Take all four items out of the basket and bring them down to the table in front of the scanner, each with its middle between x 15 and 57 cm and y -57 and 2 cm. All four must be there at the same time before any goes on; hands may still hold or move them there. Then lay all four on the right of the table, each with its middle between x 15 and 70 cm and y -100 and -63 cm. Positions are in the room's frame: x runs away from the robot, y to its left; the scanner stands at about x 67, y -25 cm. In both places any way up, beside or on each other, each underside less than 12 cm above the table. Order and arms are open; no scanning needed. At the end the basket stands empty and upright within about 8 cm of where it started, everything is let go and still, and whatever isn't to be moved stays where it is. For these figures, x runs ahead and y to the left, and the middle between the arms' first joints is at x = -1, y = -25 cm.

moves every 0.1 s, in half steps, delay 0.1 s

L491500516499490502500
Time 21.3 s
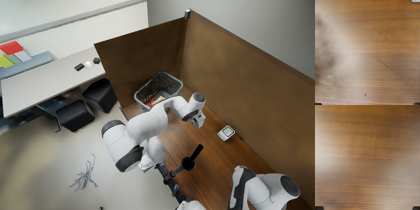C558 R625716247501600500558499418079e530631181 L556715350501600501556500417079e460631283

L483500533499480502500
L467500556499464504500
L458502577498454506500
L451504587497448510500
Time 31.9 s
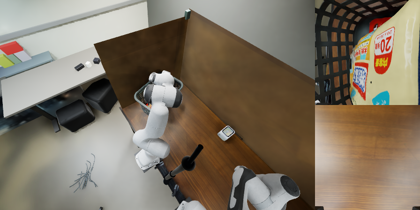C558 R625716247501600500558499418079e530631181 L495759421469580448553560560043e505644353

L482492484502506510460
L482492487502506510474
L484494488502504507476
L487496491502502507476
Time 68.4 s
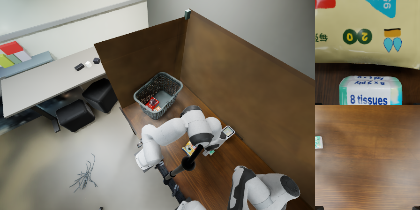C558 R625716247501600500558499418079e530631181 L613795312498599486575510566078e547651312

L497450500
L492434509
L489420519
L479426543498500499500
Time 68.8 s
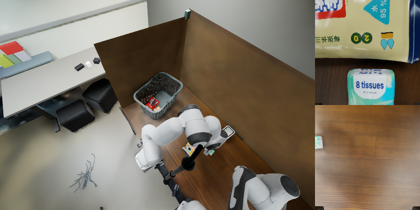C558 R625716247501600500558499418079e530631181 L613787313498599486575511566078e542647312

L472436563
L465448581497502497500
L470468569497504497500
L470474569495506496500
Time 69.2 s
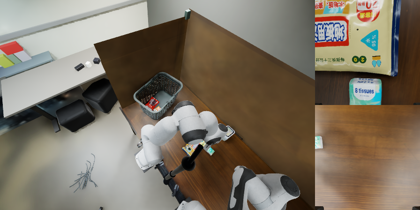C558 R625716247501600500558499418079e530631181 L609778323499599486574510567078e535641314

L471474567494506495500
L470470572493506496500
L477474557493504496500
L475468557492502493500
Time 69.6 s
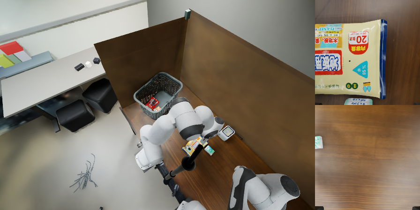C558 R625716247501600500558499418079e530631181 L605775332499599485575511565078e530638317

L470464556492502493500
L463460561492502493500
L470464550492502493500
L456450563491502492500
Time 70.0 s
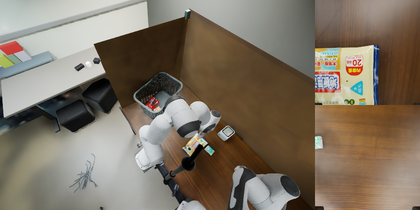C558 R625716247501600500558499418079e530631181 L599769344499599484576511565078e524635319

L443438572489502491500
L425422584489504491500
L413410586489504488500
L407400581489502488500
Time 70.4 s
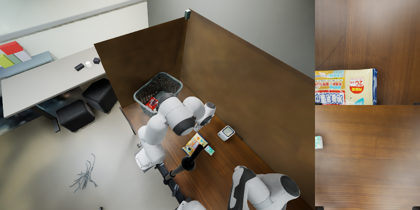C558 R625716247501600500558499418079e530631181 L589761356500598480576513563078e515631319

L403398572490502487500
L406398567490504487500
L404400565492504488500
L404402568492506488500
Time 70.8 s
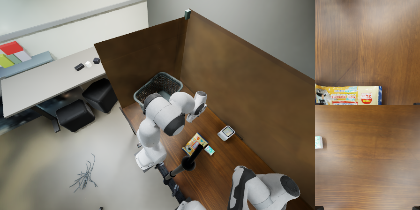C558 R625716247501600500558499418079e530631181 L574746368504597475577513563078e501627315

L405404571495506488500
L404406575496506489500
L407404578495508490500
L419414573497508492500
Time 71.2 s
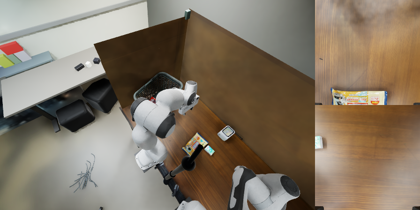C558 R625716247501600500558499418079e530631181 L557732378507596472577513562078e490625310

L433426572498508493500
L444438568498508493500
L464458551500508494500
L461466554500508494500
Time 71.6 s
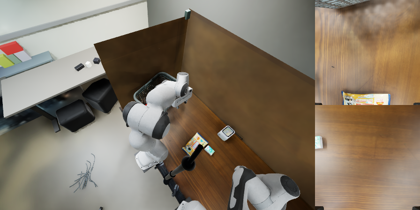C558 R625716247501600500558499418079e530631181 L545723387509595470578512562078e485624308

L455470559500508494500
L444468565497508495500
L453472560498506496500
L451478563498506496500
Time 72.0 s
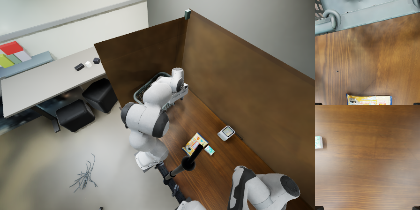C558 R625716247501600500558499418079e530631181 L537719392511594468578512561078e483625308

L448486566498508496500
L442492574498508496500
L453498567498508496500
L450502573497508497500
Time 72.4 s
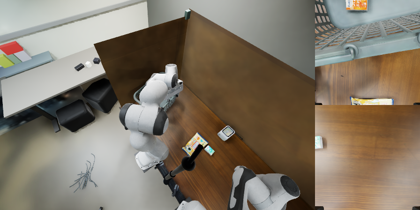C558 R625716247501600500558499418079e530631181 L528716397513594468579510561078e482625309

L448504576497508497500
L440506583496510499500
L452506575497508500500
L449506578497508500500
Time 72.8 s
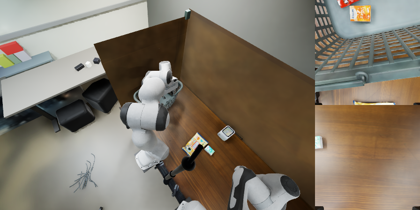C558 R625716247501600500558499418079e530631181 L519716404514593466579510560078e484625313

L448506579498510499500
L438504584497510497500
L449504575497510497500
L446510575497508497500
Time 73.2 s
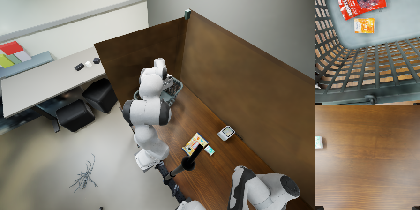C558 R625716247501600500558499418079e530631181 L508716412515592464580510559078e486626319

L446516578497508497500
L441522581495508496500
L443544575495508496500
L448564569497508495500
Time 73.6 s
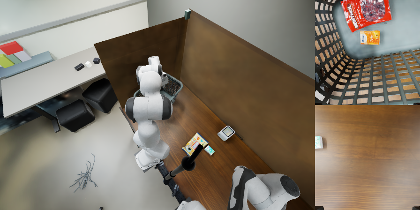C558 R625716247501600500558499418079e530631181 L497717418514592463581511558078e488628325

L465572559497506495500
L482586545498504493500
L496596539501504493500
L504586532504504493500
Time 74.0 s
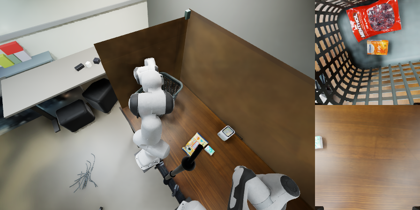C558 R625716247501600500558499418079e530631181 L491727421513590459581514557078e491630333

L509594521505504491500
L511600512505502491500
L511582512505502491500
L511586509505502491500
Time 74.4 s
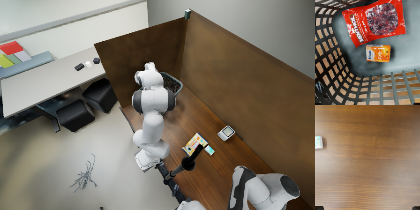C558 R625716247501600500558499418079e530631181 L490739420512590459581515556078e494632337

L512588508507502492500
L512594508507502492500
L513598506507502492500
L512576510505502491500
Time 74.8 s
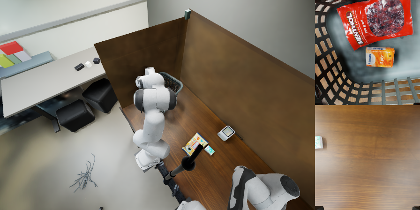C558 R625716247501600500558499418079e530631181 L490749418513590459582514556078e495634340

L510570513507502492500
L510562516507502492500
L508554518507502492500
L510554516507502492500
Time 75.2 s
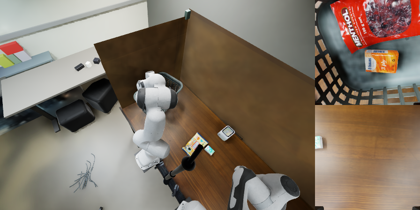C558 R625716247501600500558499418079e530631181 L490756417513590459582514556078e497636343

L510552516507502492500
L510550516507500492500
L508546518507500492500
L508542518507502492500
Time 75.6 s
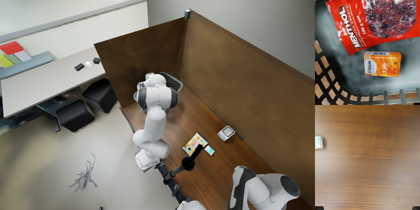C558 R625716247501600500558499418079e530631181 L490760416513590459582514556078e498637345

L508542518507502492500
L508542518507502492500
L508540518507500492500
L507536519507500492500
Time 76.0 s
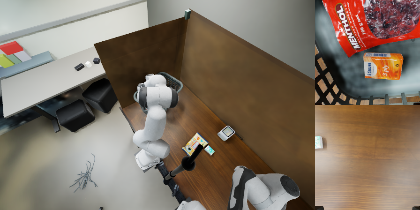C558 R625716247501600500558499418079e530631181 L490763415513590459582514556078e498638346

L509530521505502494500
L509526521505502494500
L510524522507502492500
L507522522507502492500
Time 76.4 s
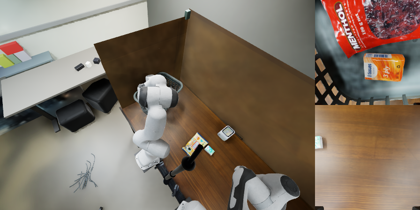C558 R625716247501600500558499418079e530631181 L491764415514590459582513556078e499639347

L504520520505502494500
L503516515
L502508513
L502500513
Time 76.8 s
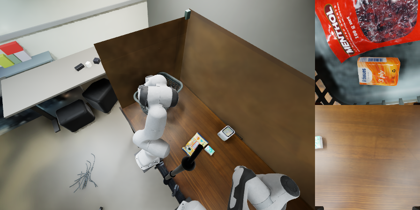C558 R625716247501600500558499418079e530631181 L491767417516591461583510555078e499640349

L502496510
L502494504
L501496498
L500498494
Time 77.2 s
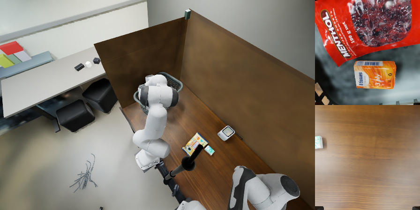C558 R625716247501600500558499418079e530631181 L491767418515591462583509555078e499640350

L500498494
L500498494
L500498494
L500498494
L501498496
hold
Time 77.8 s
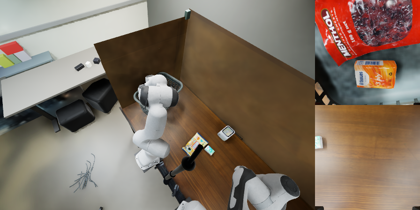C558 R625716247501600500558499418079e530631181 L491767418516591461583510555078e499640350

hold
L505518494
L510538488
L514558483
L516574482
L514580483
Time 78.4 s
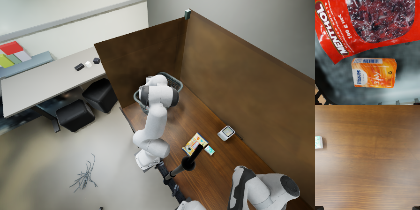C558 R625716247501600500558499418079e530631181 L493770416517590460582509556078e500642351

L512578486
L507556492
L501548496
L498542499
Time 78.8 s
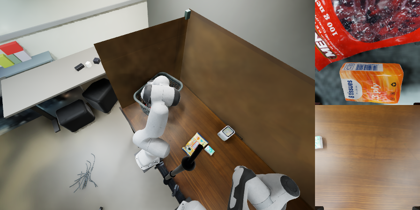C558 R625716247501600500558499418079e530631181 L496781414516590459583510555078e503646356

L497534503
L497534503
L496532505
L498532506
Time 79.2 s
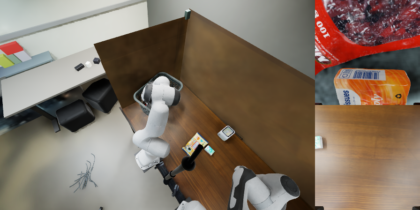C558 R625716247501600500558499418079e530631181 L495785413517590459582510556078e504648358

L498528506
L498528509
L499526510
L498528511
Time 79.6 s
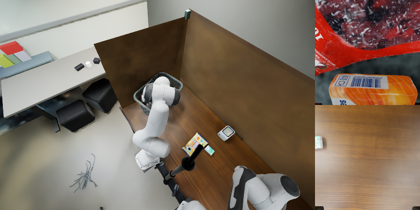C558 R625716247501600500558499418079e530631181 L495787413517590459582510556078e504649359

L498524511
L497518513
L497514513
L498512514
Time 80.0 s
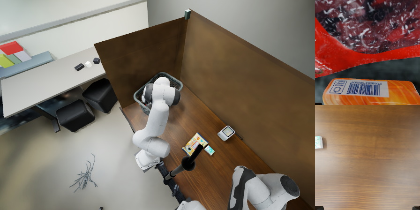C558 R625716247501600500558499418079e530631181 L495789412516590459582510556078e504650360

L498510514
L498510514505502504473
L498510511503502503473
L499508507502502501488
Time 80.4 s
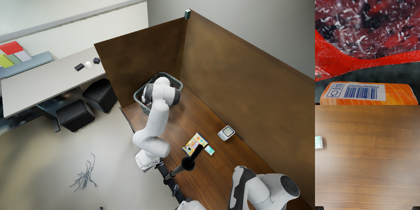C558 R625716247501600500558499418079e530631181 L495789413516590460583510556064e504651360

L499508504502500501488
L499508504502500501488
L499506502
L499506502
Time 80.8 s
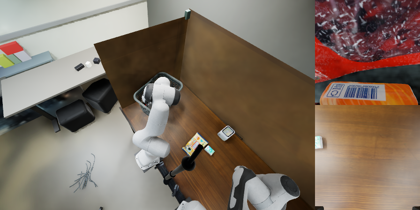C558 R625716247501600500558499418079e530631181 L495790414516591461583510555064e504651360

L499506502
L499506502
L499506502
L499506502
L499506502
L499506502
L499506502
L499506502
L499506502
L499506502
L499506502
L503476503
L508446507
L511400509
L513356509
L509320505
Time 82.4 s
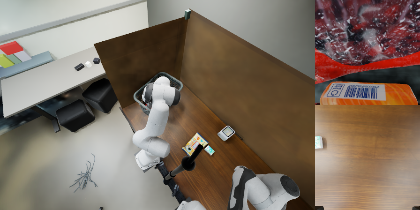C558 R625716247501600500558499418079e530631181 L496785418516591463583508555064e504648358

L505346494
L501342490
L496344486495500503490
L494332489493500505490
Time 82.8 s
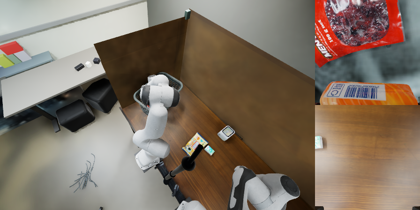C558 R625716247501600500558499418079e530631181 L498767421517592464583506555064e501641350

L492320493493500505490
L495360488495498506490
L493360486495498506490
L496358480493498508490
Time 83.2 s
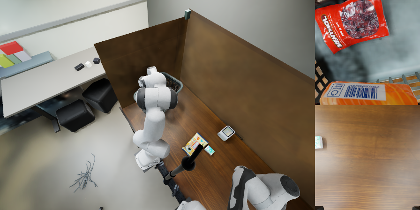C558 R625716247501600500558499418079e530631181 L498744425518592464583505555064e496635341

L500342476493498508490
L523342451495498509490
L545352423497498510490
L558394399498498509490
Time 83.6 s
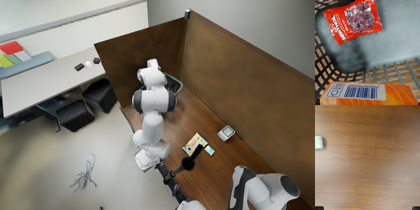C558 R625716247501600500558499418079e530631181 L500728426518591463583506555064e493631335

L561432386498498509490
L556466377498496509490
L533486391498496509490
L530492394501496508490
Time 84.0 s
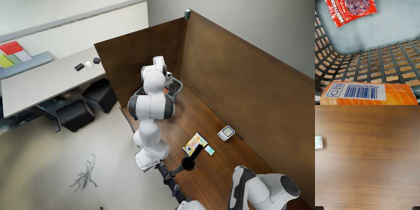C558 R625716247501600500558499418079e530631181 L513718415516591463583508556064e490627324

L532492396502498510490
L540492389503498508490
L528490403503498508490
L531490400503498508490
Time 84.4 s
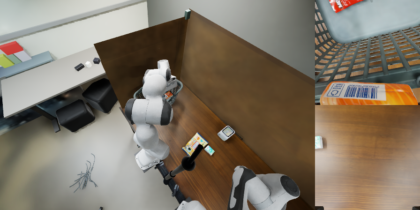C558 R625716247501600500558499418079e530631181 L521718406516592464582508556064e487626317

L531490397503498508490
L537492392505496510490
L526492406503498508490
L528498403505498507490
